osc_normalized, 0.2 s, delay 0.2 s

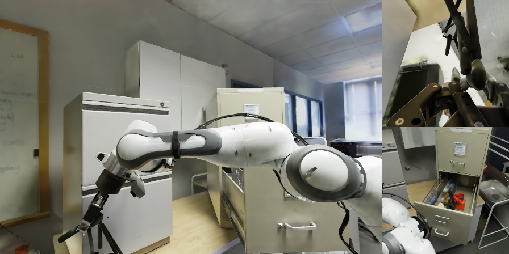R 676 470 269, 18 49 -85, -94 33 -1, 30. Camera 45 525 531, 82 -57 3, -57 -82 -2

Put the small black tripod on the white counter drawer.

[0.027, 0.014, -0.071, 0.003, -0.010, 0.039, 1.00]
